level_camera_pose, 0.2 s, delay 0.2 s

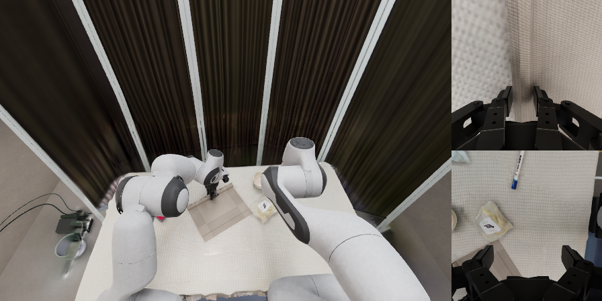R 211 767 454, 0 100 0, 4 0 -100, 85. L -129 1048 666, -17 98 -10, 51 0 -86, 27. Camera 1086, -3 71 70, 100 4 0
R553692364500600500504500400085 L468762417483598490551500414027

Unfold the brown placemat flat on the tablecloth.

L468762416483598490551500414018
